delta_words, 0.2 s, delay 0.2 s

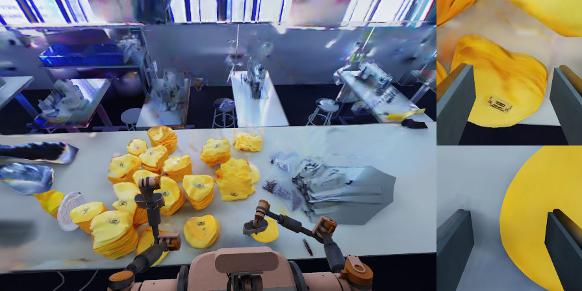R 226 1335 431, 0 100 1, 98 0 19, 42. L -371 1128 497, -1 100 -2, 100 1 8, 43. Camera 1349, 0 74 67, 100 0 0

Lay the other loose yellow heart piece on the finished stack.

R down 1 tipaway 0 close 42 L right 0 tipaway 0 close 1
